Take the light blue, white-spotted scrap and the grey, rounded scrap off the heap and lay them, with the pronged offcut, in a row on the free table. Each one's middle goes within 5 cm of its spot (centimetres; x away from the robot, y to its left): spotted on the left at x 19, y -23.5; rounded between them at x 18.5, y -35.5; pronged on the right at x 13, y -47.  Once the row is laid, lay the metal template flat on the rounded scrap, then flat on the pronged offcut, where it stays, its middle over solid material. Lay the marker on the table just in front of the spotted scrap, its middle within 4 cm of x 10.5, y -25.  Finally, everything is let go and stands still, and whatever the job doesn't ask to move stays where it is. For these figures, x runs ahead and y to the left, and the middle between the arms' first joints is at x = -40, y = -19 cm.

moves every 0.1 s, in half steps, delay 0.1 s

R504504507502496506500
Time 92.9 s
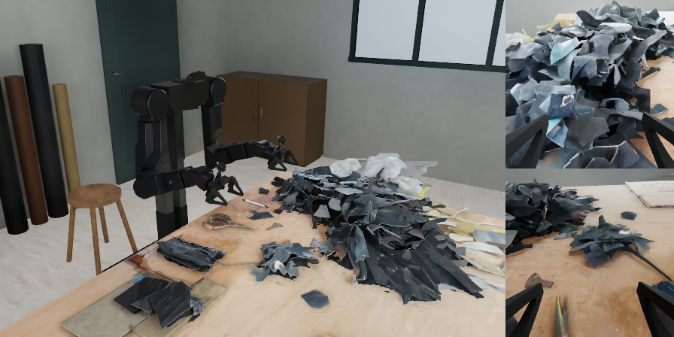C520 R481671634577535447443502418099e379682692 L543673731576537447443499418099e453682806

R511504509502490511500
R522504519502482518500
R528502520501478523500
R541502528502470528500
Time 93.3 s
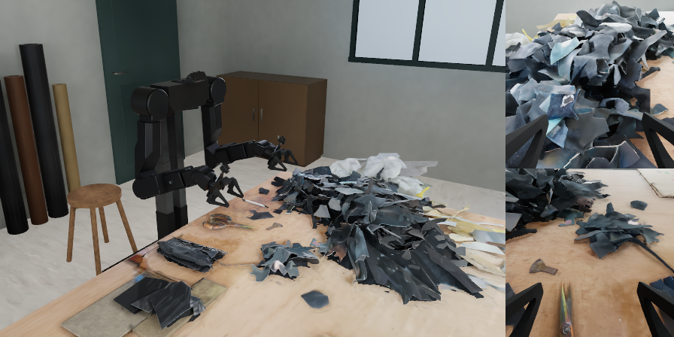C520 R482674638576546455450498413099e379681689 L543673731576537447443499418099e453682806

R544514536505466535500
R547518538504466538500
R550518539504466538500
R555524545504464538500
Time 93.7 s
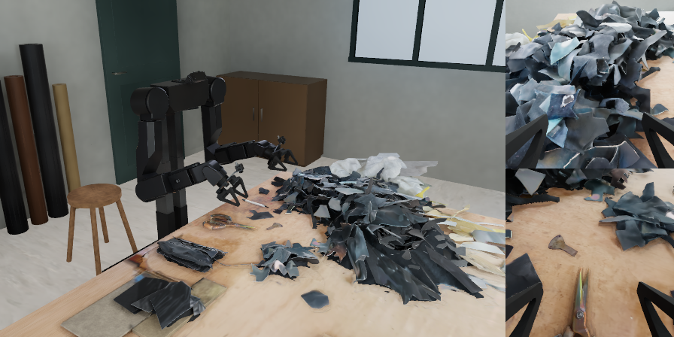C520 R489678647570567474473491404099e387679677 L543673731576537447443499418099e453682806

R555528545504464538500
R560534553505464540500
R566538559506466542500
R575546572510466539494e605460463
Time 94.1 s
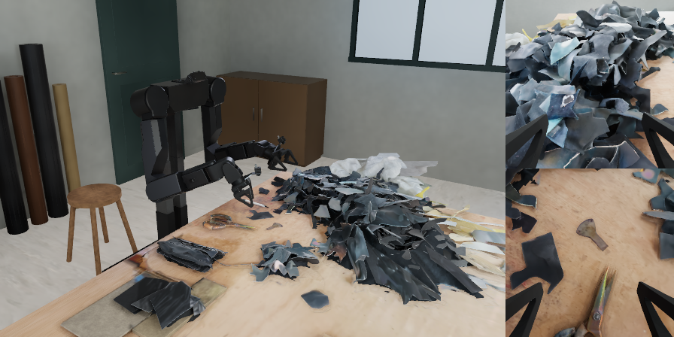C520 R498684656551586492501490401099e401674667 L543673731576537447443499418099e453682806

R584552585510466537494e613456474
R565564567504474534495
R554566558506480527500
R530558538505488518500e548476492
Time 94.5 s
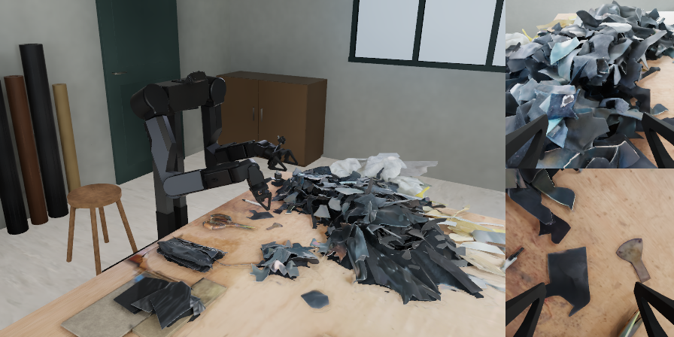C520 R512695670531595504523496403092e419668663 L543673731576537447443499418099e453682806

R517546515502494511500e527478482
R508522497
R500508486
R501496487
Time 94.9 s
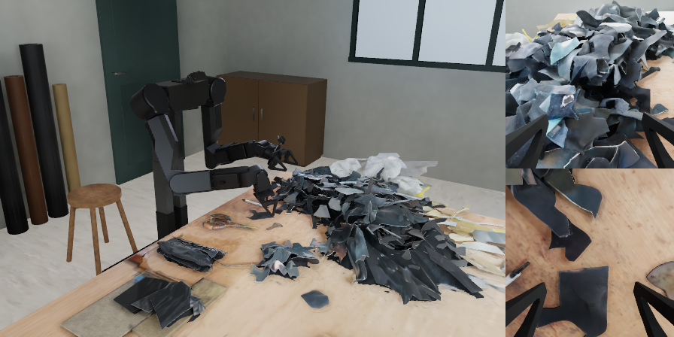C520 R515703676524597508529500404092e425666663 L543673731576537447443499418099e453682806

R503494491
R505494489
R505494489
R504494492
hold
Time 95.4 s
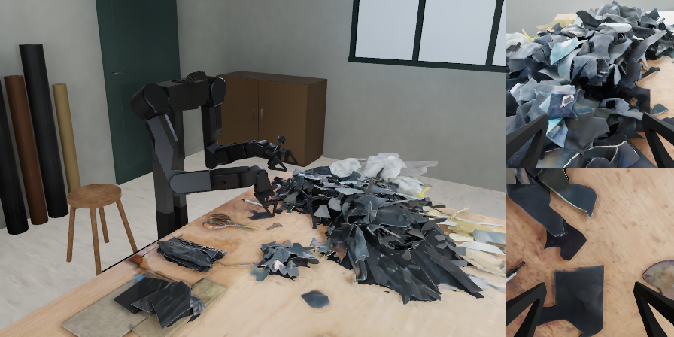C520 R515702674524597507528500404092e425665663 L543673731576537447443499418099e453682806

hold
hold
R497508502
R493516504
R488520511
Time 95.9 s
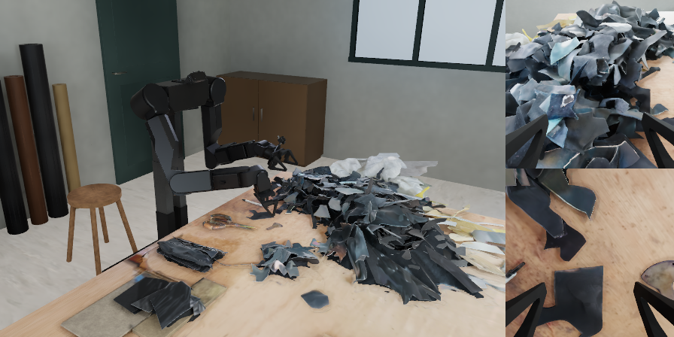C520 R515702675525597507528500404092e425665662 L543673731576537447443499418099e453682806

R482524512
R480528516e482502491
R478526517e483500485
R485514510
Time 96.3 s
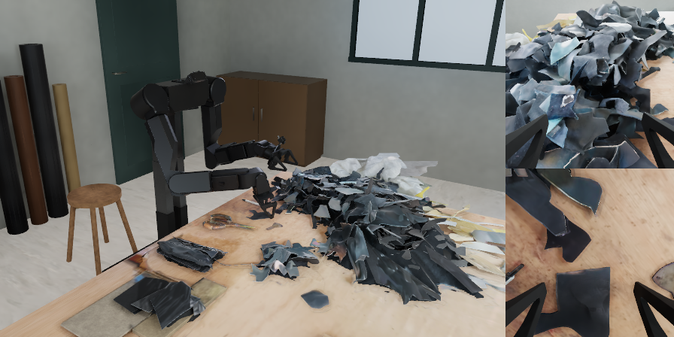C520 R514705676525597507527500404092e424665662 L543673731576537447443499418099e453682806

R497504509
R498504511
R498506511
R497506509e498494489
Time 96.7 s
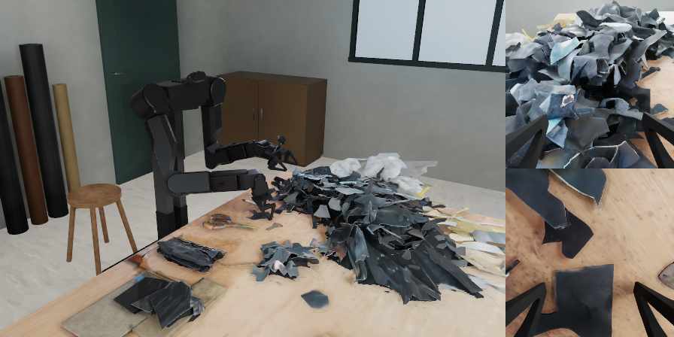C520 R513707676524597506528499404092e423665660 L543673731576537447443499418099e453682806

R495508511e497492485
R493508507
R494506506
R496506505500498500495
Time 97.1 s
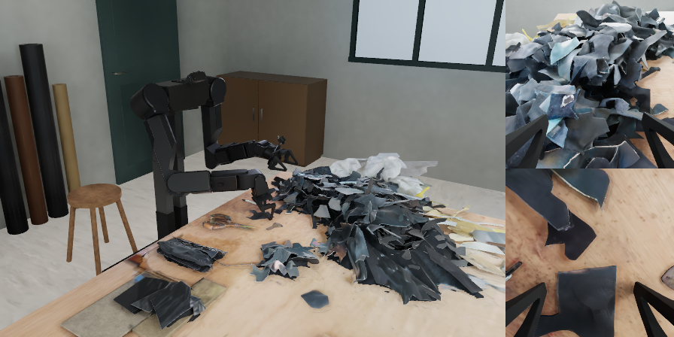C520 R513707677525597507528499404092e423663658 L543673731576537447443499418099e453682806

R496506505500498500495
R495506503500500500492
R494506502500500500492
R493506500500500500492
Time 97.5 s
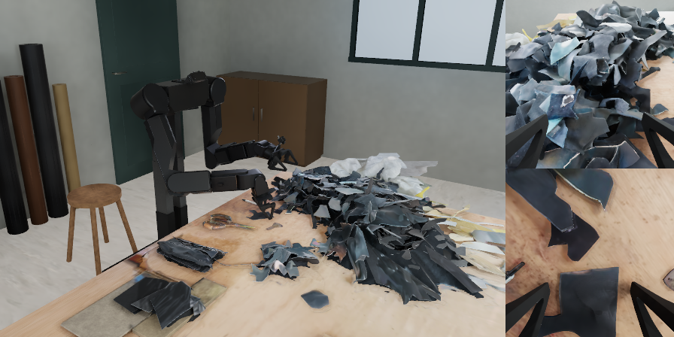C520 R513707677525597507529500404082e423663658 L543673731576537447443499418099e453682806

R494504502501500502492
R494504502501500502492
R495504503500500500492
R497504502500500500492
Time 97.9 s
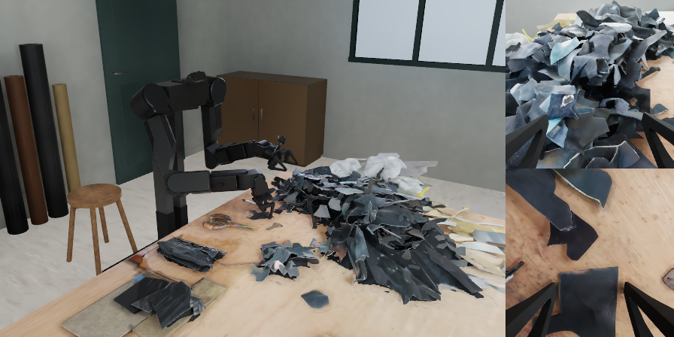C520 R513707677525596507529500404070e423663658 L543673731576537447443499418099e453682806

R497504502501500502492
R496504498499500503492
R499504498501500502492
R499504498500500500492
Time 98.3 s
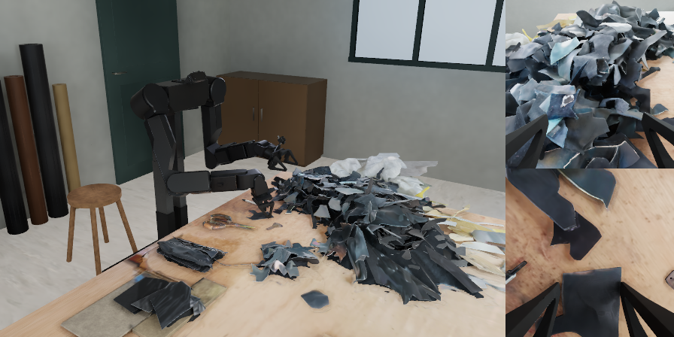C520 R513707678526596508529500404062e423664658 L543673731576537447443499418099e453682806

R498504497498502501495
R498504497499502503506
R499486498
R499468498
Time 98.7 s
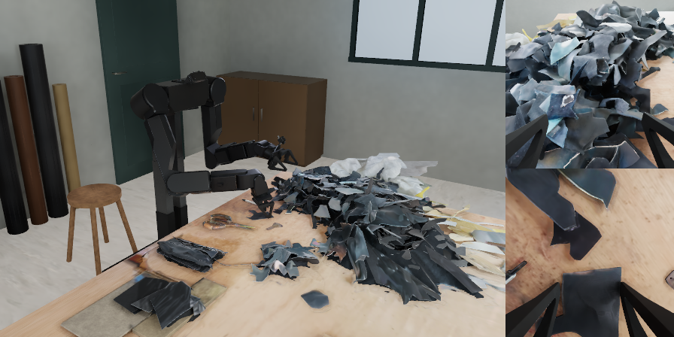C520 R512707677525597507529500404062e422664658 L543673731576537447443499418099e453682806

R503452501
R512436504502498492500
R518444505502498489500e509480477
R519462507500498490500e510480479
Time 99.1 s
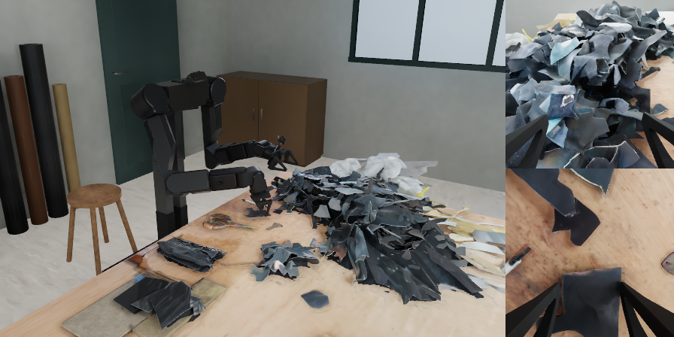C520 R510704677521597508527502404062e422663657 L543673731576537447443499418099e453682806

R516472499496496493500
R518472505499496491500
R518472509500496493500
R517472508500496493500
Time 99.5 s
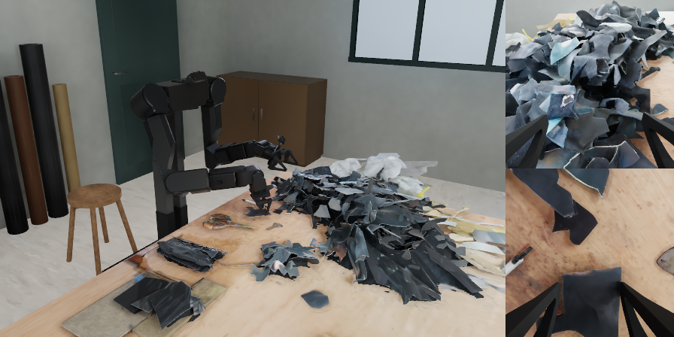C520 R510703676522597507527501404062e422662655 L543673731576537447443499418099e453682806

R516476506500496493500
R510486508
R504496507
R502498503
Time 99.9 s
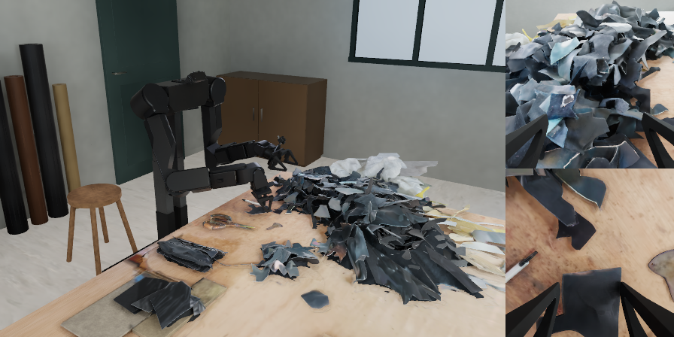C520 R511700677524597507528500404062e423661655 L543673731576537447443499418099e453682806

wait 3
R497492485500502500500
R491486470
R486478440498506501500
R478474411497510502500e475460437
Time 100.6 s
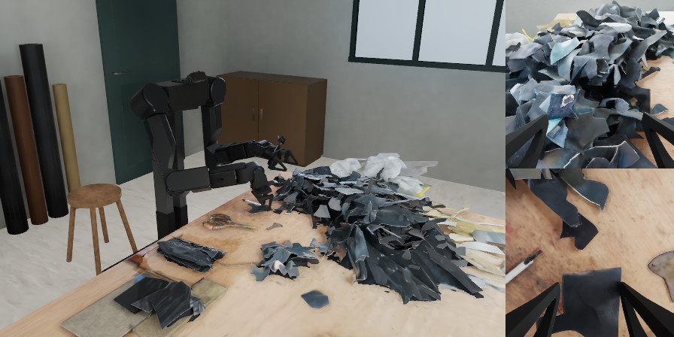C520 R511699676524597508529501404062e422659653 L543673731576537447443499418099e453682806

R472470384496512501500e465446423
R465470367491510501500
R461480367497512502500
R461488364499514503500
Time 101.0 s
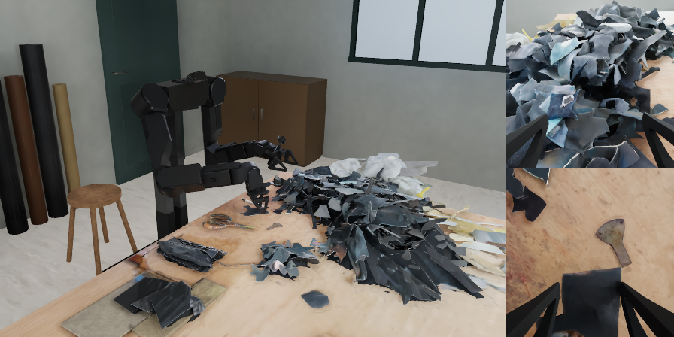C520 R507693658524597506525500403062e417652642 L543673731576537447443499418099e453682806

R462502354498518504500e461442442
R457512348498520504500e465438444
R450524348494516509500
R451534359498516508500
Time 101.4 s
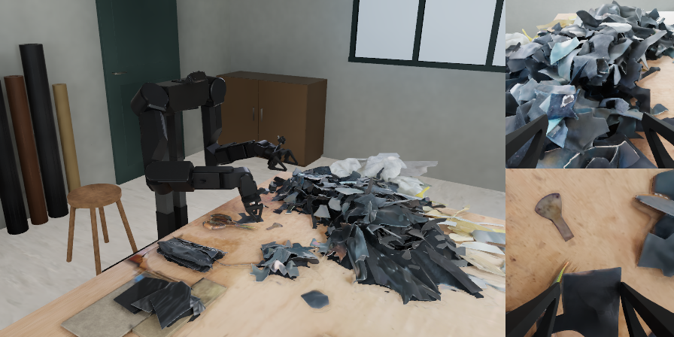C520 R500690631526596504518499402062e409642631 L543673731576537447443499418099e453682806

R462554393500514507500
R467568416500514507500
R475570452498510508500
R479562473498508508500
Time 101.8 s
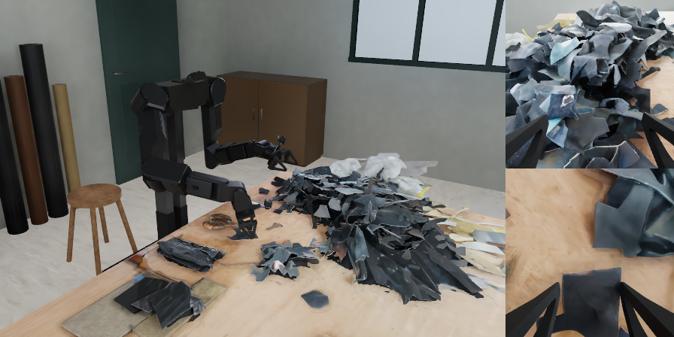C520 R495699613525597502512499401062e408637628 L543673731576537447443499418099e453682806

R491542494
R495534503
R493526500
R492524498
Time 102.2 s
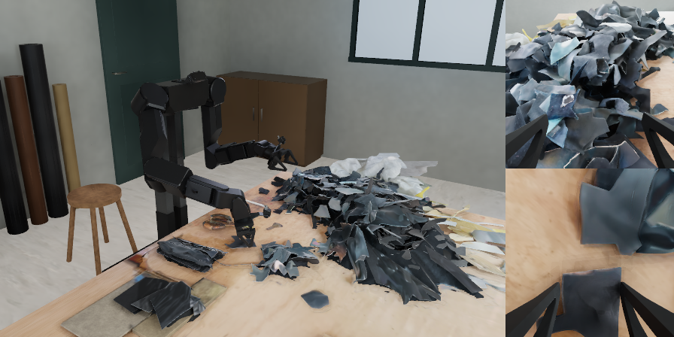C520 R494704611525597501510499401062e409638629 L543673731576537447443499418099e453682806

R492522498
R494520502
R493516500
R493514500
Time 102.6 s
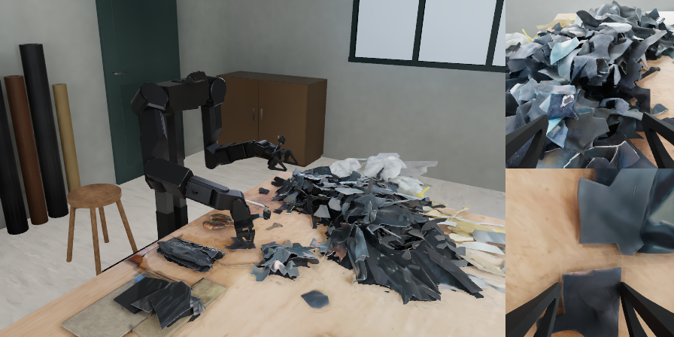C520 R494705611524597501510499400062e410638629 L543673731576537447443499418099e453682806

R493514500499500503522
R493514500499500503522
R494512502499500503515
R496508501
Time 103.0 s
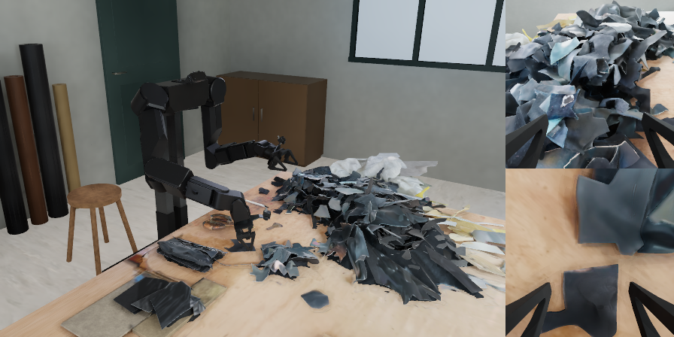C520 R494706611524597501510498400082e410638629 L543673731576537447443499418099e453682806

R497506502
R497504502
R497504502
R497504502
R498504501
hold
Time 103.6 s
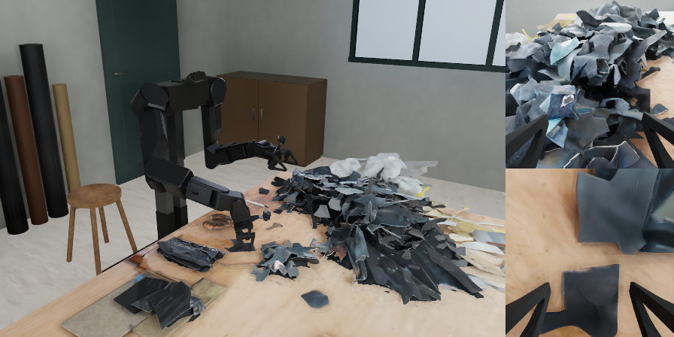C520 R494706611523597501510498401083e410638629 L543673731576537447443499418099e454682806

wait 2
R501484502 L517500496502500506500
R501468502 L535500491502502511500
R516440520502490499495 L571492483503502515500
R531420539501480497495 L598494487509500520500
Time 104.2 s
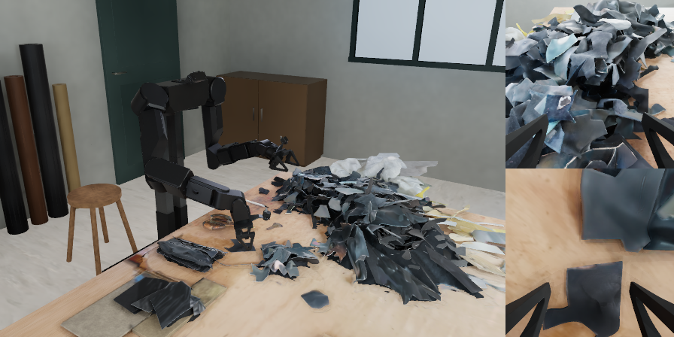C520 R493706612521598501510498401083e410638629 L545673729574541446442497418099e456682805

R555432567499464496492 L622494485512500525500
R577448593498448494492 L635496479514502532500
R586476613499444498492 L642500479514502534500
R585492621499444503492 L645502482515502536500
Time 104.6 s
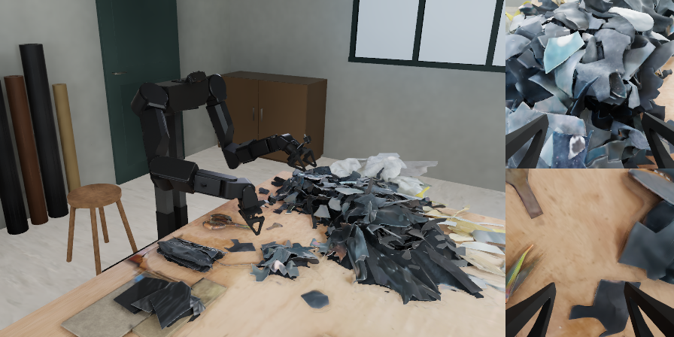C520 R501697627518598507538500407070e416636630 L567672723561560448441491420099e483675795

R566510591498456504492 L636514483514500534500
R553520561497466502492 L627522481512500533500
R529528529497482502492 L602540479509500528500
R516530506497494502492 L585552479510500522500
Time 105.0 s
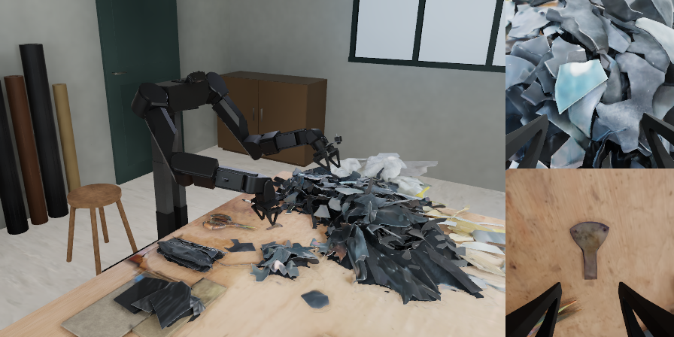C520 R513701647513598512565500424058e433635637 L592671718547574451442484420099e507660785

R506512491498500501492 L554556487508500516500
R503498486498502501493 L537550494507498510500
R509486492 L518530505504498507500
R510484493 L508516509505498504500
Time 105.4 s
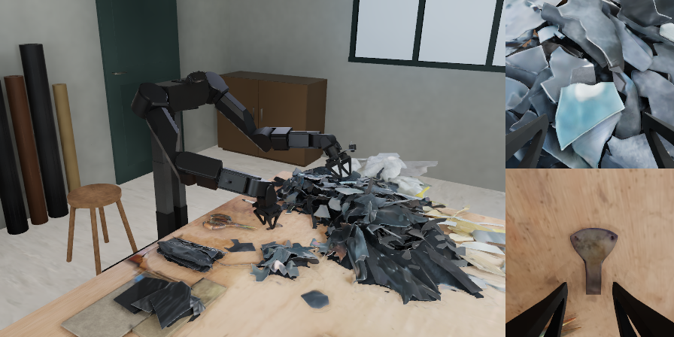C520 R513706647512599511566501425047e436635639 L602678713541578453443481420099e517649779

R510484493 L506500506
R510484493 L506498506
R508488494 L506496506
R503494498 L506498506
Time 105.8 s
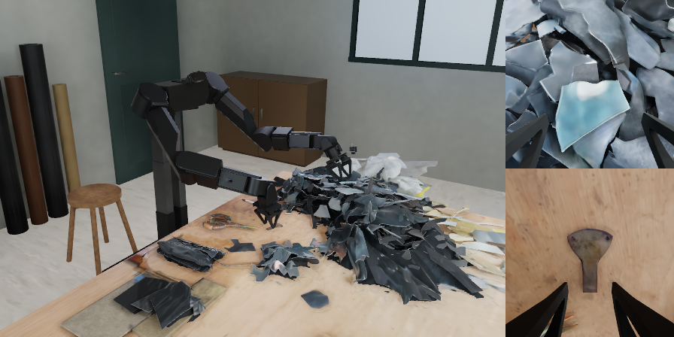C520 R514704647512599511566500425046e436635639 L602680713539579454443481420099e518648779

L505496504
L503498505
L503498505
L502498503
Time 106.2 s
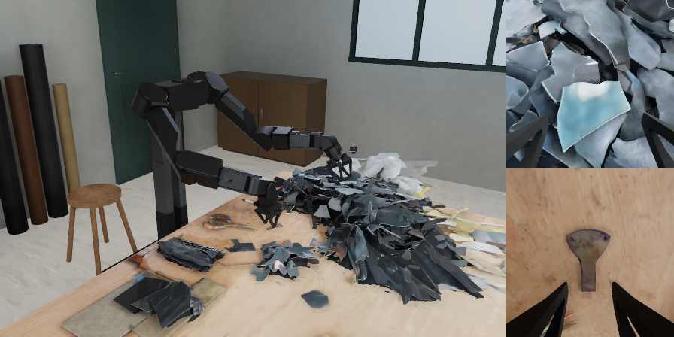C520 R514704646513599511566500425046e436634639 L603680714540580454443482420099e518648779

hold
hold
hold
R500506500 L502508496498502501500
R500512500 L506518494
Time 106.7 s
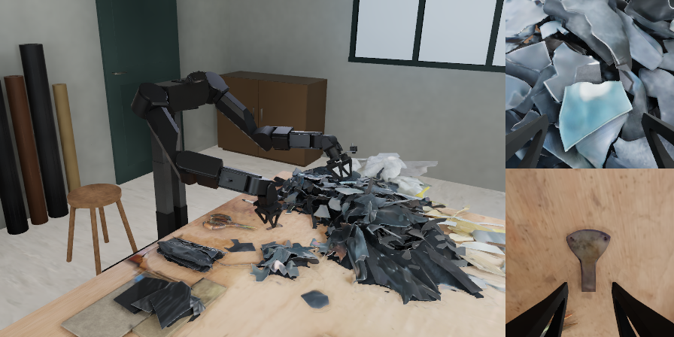C520 R515704647513599511566500425046e436634639 L603680714540579454443482420099e518648779

R498518501 L509526492496502501500
R497520502 L508528490
R497520507499496503500 L504528492496502505500
R496520505 L503524493495502503500
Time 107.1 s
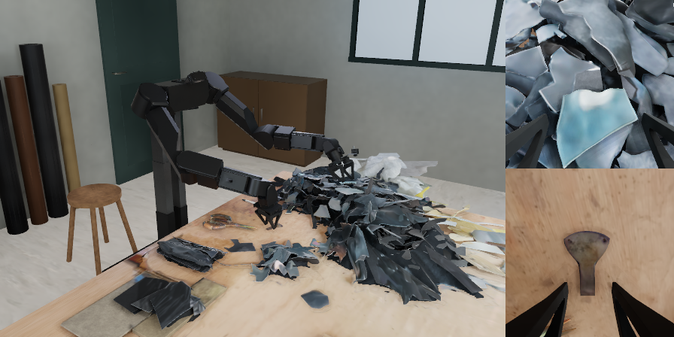C520 R515706647514598512566500425046e437634639 L605683712540578452442481421099e519646778

R496518501 L496520498
R497512499 L492520503
R497512499 L491522504
R498512501 L488522503
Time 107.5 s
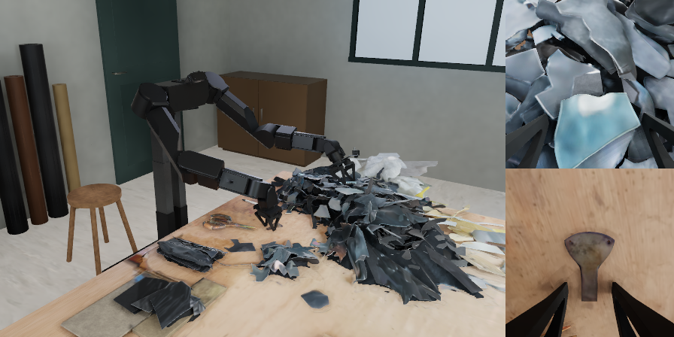C520 R515708647513598513566501425046e438635640 L606684711540577450442480421099e520644777

R497512502 L488524503
R497512502 L488524503
R495512503 L488524503
R495512503 L488524503
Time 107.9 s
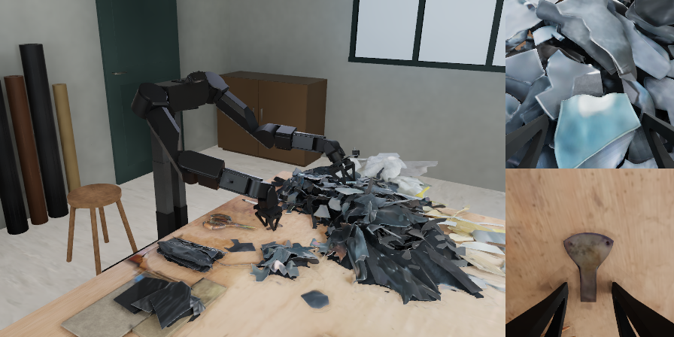C520 R515708647513598513567501425046e438634640 L606684711541576450442480421099e520644777

R495512503498498501495 L488524503501500504495
R497510502498500501495 L488522503501500504495
R495508503498500501492 L488522503501502504492
R497508502498500501492 L488520501501502504495
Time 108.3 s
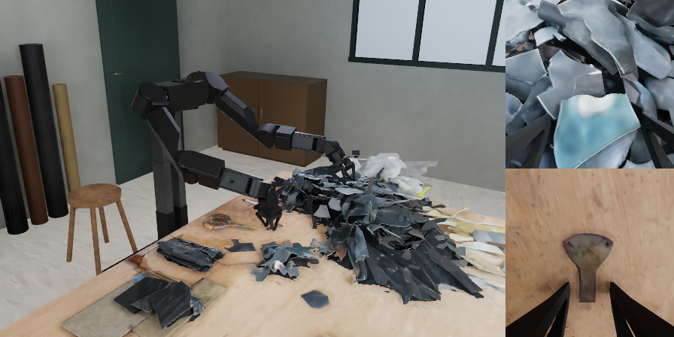C520 R515708647513598512567500426041e438634640 L606684711542576450442480421094e520645777

R494508502501500502492 L488520501
R496508501501500502492 L490520500
R494508499500502500492 L491518501
R494508499498502501495 L491518501
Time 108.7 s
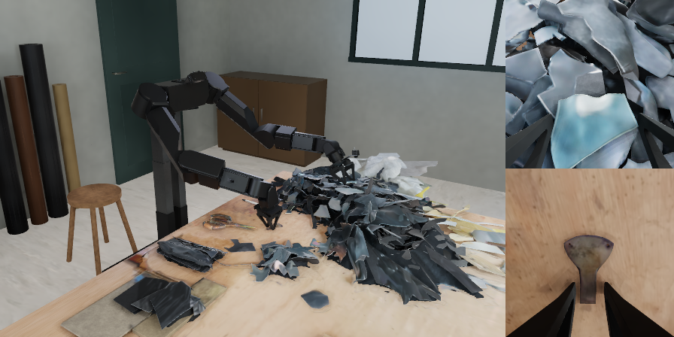C520 R515708647513598512567500426029e438634640 L606684712541576449441480422089e520645778

R493508500 L491518501
R494508502 L491518501
R494508502 L491518501
R494506502 L491516501
R493506500501500502495 L491516501502500503495
R494508502501500502495 L491516501502500503495
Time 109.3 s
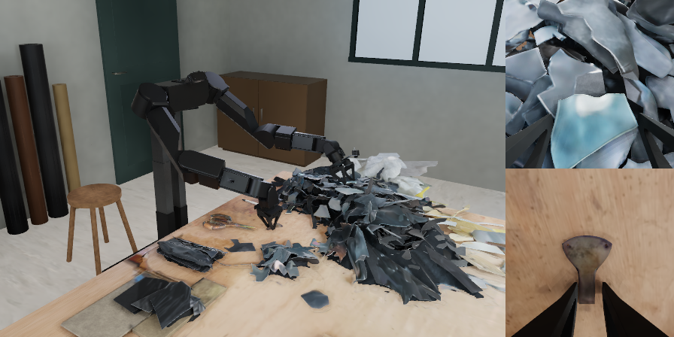C520 R516708647513598511567499426024e438634640 L606684712541576449441480422089e520645778

R493508500501500502492 L491516501502500503492
R494508499501502502492 L491516501502500503495
R494506499498502501492 L490516500502500503495
R494506499498502501493 L490516500502500503506
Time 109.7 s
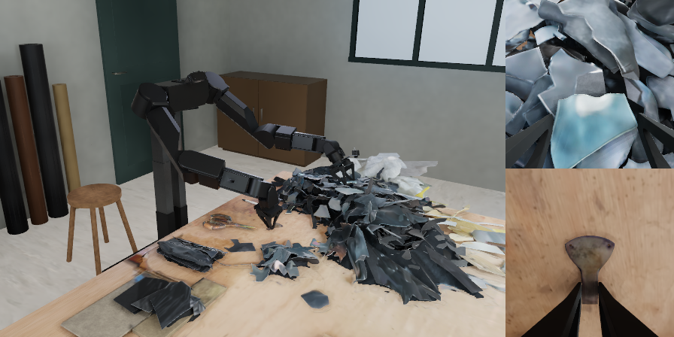C520 R515708647513598512567500426017e438634640 L606684712541576450441480422088e520645778

R494506499501500502495 L490516500
R493506500501500502495 L492516498
R493490497501500502506 L494510499
R494472499 L498502497
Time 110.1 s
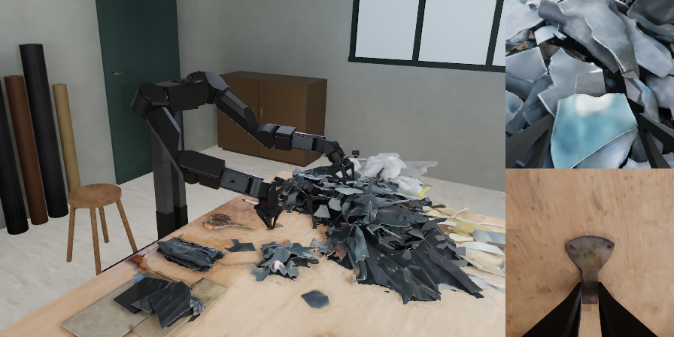C520 R515708647513599511567499426016e438634640 L606684712541576450441480422088e520645778

R499456503 L499498496
R504442499501500494500 L503492493
R508452494502500492500 L503486493
R512468497503500493500 L503478493
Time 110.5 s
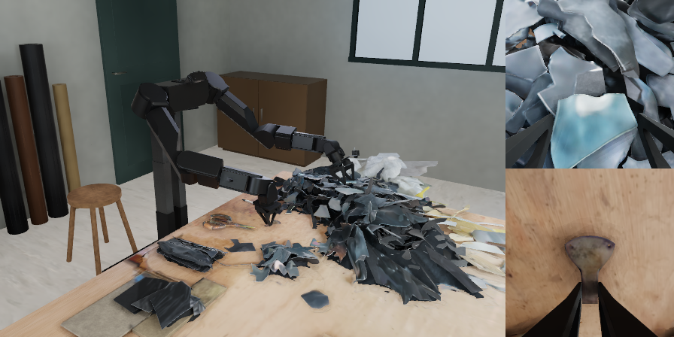C520 R514703648510599510567501426016e437635639 L606684712540577450441480421088e520645778

R509480496 L501468494
R511480498 L500458493
R509480496 L499448491496502493500
R509480496 L500440490494502492500
